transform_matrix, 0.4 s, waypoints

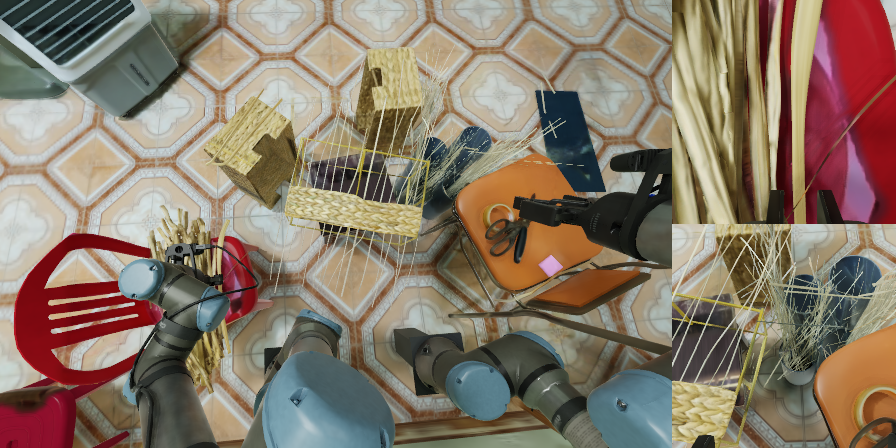R 373 -281 786, 49 1 -87, -2 -100 -3, 88. L 283 450 399, 0 -1 -100, 7 -100 1, 20. Camera 254 107 1223, 22 -5 -97, -7 -100 4
right matrix: 0.870 -0.018 0.492 0.373 -0.029 -0.999 0.014 -0.281 0.492 -0.027 -0.870 0.786; gripper: 0.088
left matrix: 0.998 0.070 0.001 0.283 0.070 -0.997 -0.007 0.450 0.001 0.007 -1.000 0.399; gripper: 0.020

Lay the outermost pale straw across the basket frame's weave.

left matrix: 0.998 0.070 0.000 0.283 0.070 -0.998 -0.006 0.450 0.000 0.006 -1.000 0.385; gripper: 0.021
